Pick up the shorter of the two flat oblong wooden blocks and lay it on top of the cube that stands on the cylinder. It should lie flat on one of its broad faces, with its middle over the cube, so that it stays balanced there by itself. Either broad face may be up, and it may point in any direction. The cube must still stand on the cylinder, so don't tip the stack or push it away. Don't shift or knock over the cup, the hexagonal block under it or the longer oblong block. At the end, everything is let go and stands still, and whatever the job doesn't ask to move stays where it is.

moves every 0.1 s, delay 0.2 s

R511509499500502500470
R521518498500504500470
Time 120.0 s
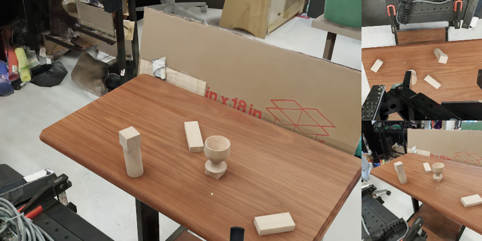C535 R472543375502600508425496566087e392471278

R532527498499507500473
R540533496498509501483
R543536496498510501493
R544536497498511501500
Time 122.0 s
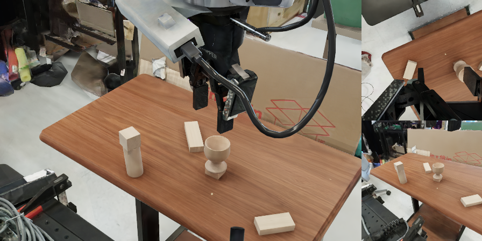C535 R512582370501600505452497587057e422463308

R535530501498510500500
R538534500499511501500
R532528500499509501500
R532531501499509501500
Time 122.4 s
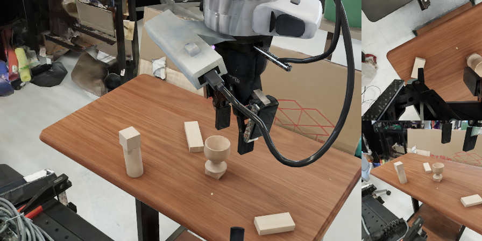C535 R520591369501600503458498591057e431464315

R533533502499510501500
R535537502499511500500
R529529502500509500500
R528533501500509500500
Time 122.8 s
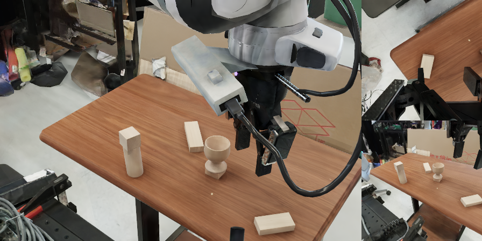C535 R526598368501600501464499593057e439467320

R526532502500510501500
R526532501500510501500
R524530501499509500500
R520522502500507500500
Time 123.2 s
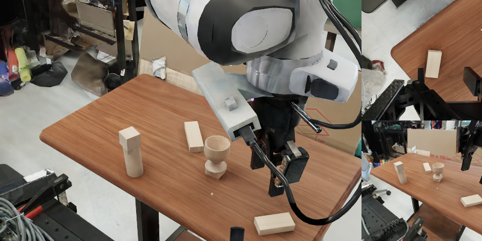C535 R533609368500600501472499596057e448472327

R516519502500506500500
R513515503500505500500
R512514502500505500500
R511512502500505500500
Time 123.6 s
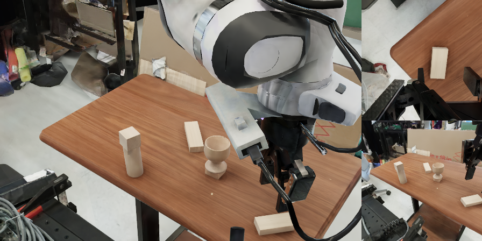C535 R536616368499600500476500597057e454475330

R510512502501505500500
R510511501501505499500
R510511501501504499500
R509510501500504500500
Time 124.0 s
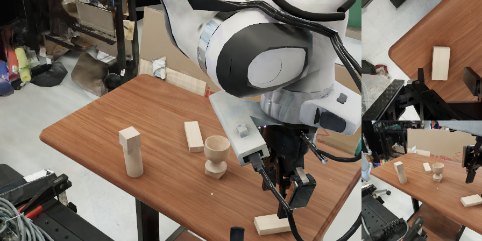C535 R537620368499600499479500598057e456478332

R508507501500504500500
R508504502501503500500
R507502502501503500500
R507501502
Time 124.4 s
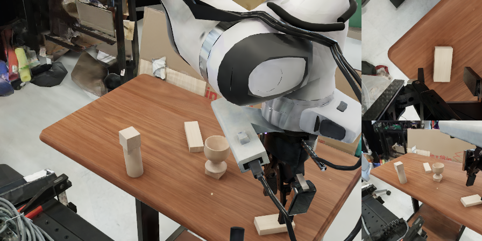C535 R538622368499600499480501598057e458479333

R506501502
R506501501
R505501501
R503501501
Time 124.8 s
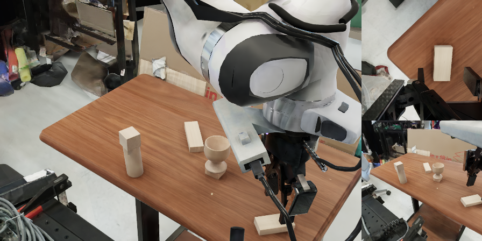C535 R538622368499600500481500598057e458479334

R501501501
hold
hold
hold
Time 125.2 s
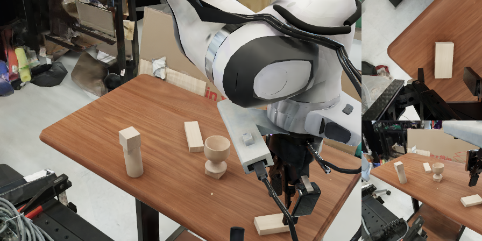C535 R540623368499600500483500598057e459480334

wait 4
R498506501
R495513503
R496513503
R496516502
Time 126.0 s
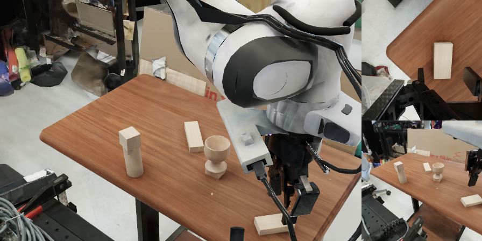C535 R539623368499600500483500598057e459480334

R497516501
R498515500
R499514500
R499512500
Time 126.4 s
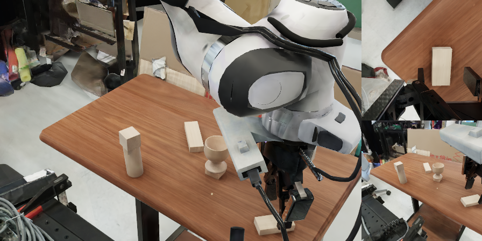C535 R538627369499600500483500598057e461482335

R500511500
R501510500
R501511500
R502508500
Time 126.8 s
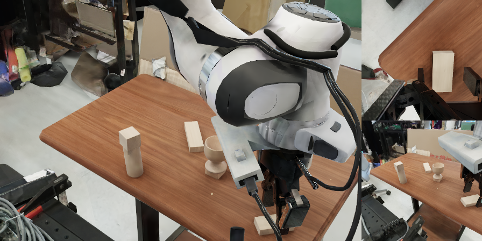C535 R538630369499600500483500599057e462483336

R502506500
R502503500
R502502501
R502501501
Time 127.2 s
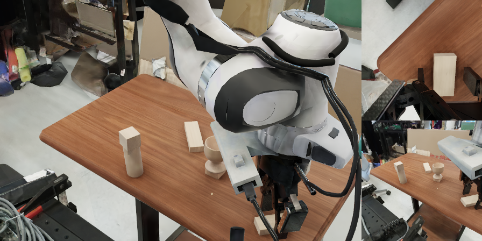C535 R538633369499600500483500599057e463484337

hold
hold
hold
hold
hold
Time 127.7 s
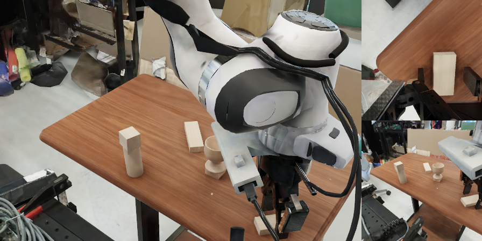C535 R538633369499600500483500599057e463485337

R500500500500499499460
R500500500500499499460
R499500499500499500460
R498500499500499500460
R498499499500499500465
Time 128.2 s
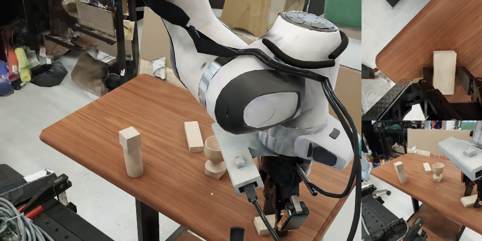C535 R539633369500600500483500599040e464485337

R498499499500499500472
R498499499500499500472
R498499499500500500472
R498499499
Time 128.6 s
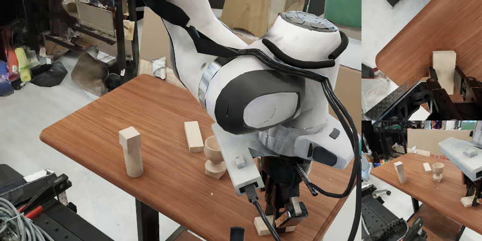C535 R539633369500600500482500598028e464485337

R498499499
R498499499
R498499499
R498499499
R498499499
R498499499
R498499499
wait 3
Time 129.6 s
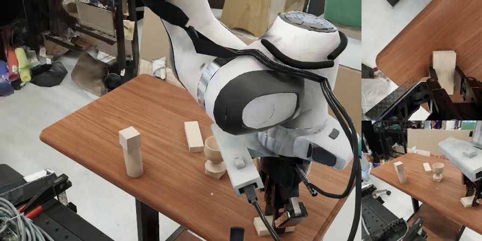C535 R538633369500600500482500598028e464485337

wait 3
R500489501
R500478501
R496459503
R492444503
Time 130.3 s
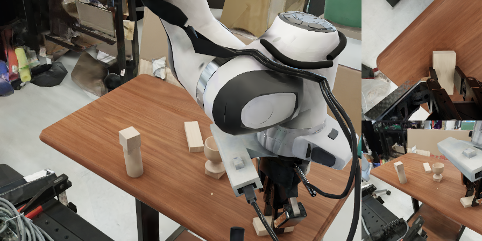C535 R538633369500600500482500598028e463484337

R481435507
R472432510
R463444512
R459456513
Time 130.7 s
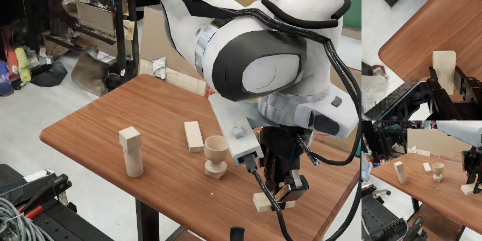C535 R536619372500600502482498598028e456478333

R459469511
R459480511497501500490
R459486513497501500490
R460489514497501499490
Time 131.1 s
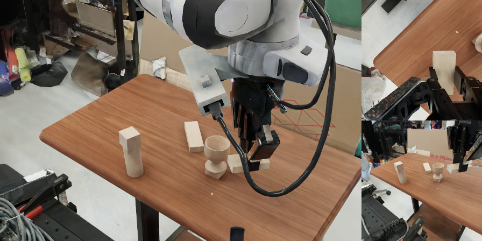C535 R525606378500600502481498598028e445470328

R459492516
R458494517
R460496518
R462497518
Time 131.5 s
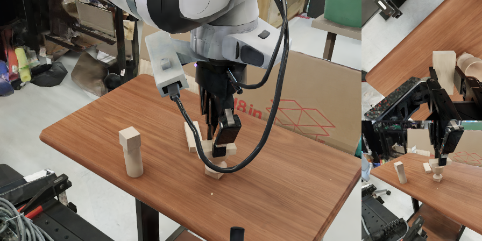C535 R512604384499600501481498598028e438468326

R467498516
R473499514
R479499512
R487499508
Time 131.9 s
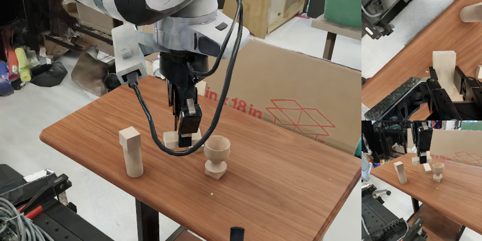C535 R499604390498600500481499598028e434466325

R491498507
R494498507
R494498507
R495498507
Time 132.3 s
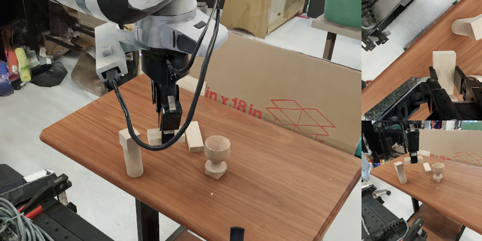C535 R493605393498600500481499598028e433466325

R495498507
R496498506
R496498506
R497498505
